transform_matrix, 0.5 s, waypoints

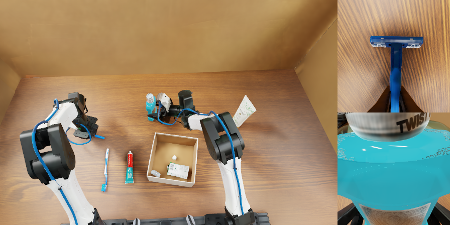R 491 46 60, 28 92 -28, 96 -29 -2, 66. L 391 329 16, -2 0 -100, 95 -30 -2, 9. Camera 26 -2 854, 49 -3 -87, -5 -100 1
right matrix: 0.101 0.955 0.277 0.491 0.257 -0.294 0.921 0.046 0.961 -0.022 -0.276 0.060; gripper: 0.066
left matrix: 0.297 0.955 -0.024 0.391 0.955 -0.297 -0.004 0.329 -0.011 -0.022 -1.000 0.016; gripper: 0.009

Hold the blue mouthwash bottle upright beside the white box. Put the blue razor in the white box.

right matrix: 0.065 0.956 0.286 0.488 0.255 -0.293 0.921 0.042 0.965 0.014 -0.263 0.087; gripper: 0.025
left matrix: 0.318 0.946 0.057 0.406 0.948 -0.320 0.011 0.326 0.029 0.050 -0.998 0.057; gripper: 0.000
